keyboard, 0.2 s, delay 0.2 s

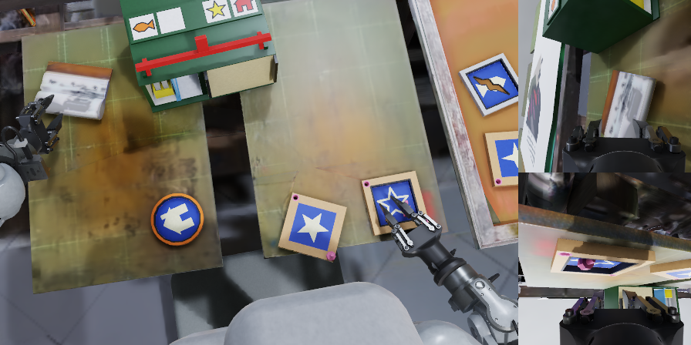R 268 1101 205, -51 35 79, -84 0 -55, 29. L -429 1071 406, 9 62 78, 16 77 -62, 47. Camera 1153, 0 97 24, 100 0 0

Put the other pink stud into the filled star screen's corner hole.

R> d13 f5 s5 k1 e11 L> a6 r1 e2 j3
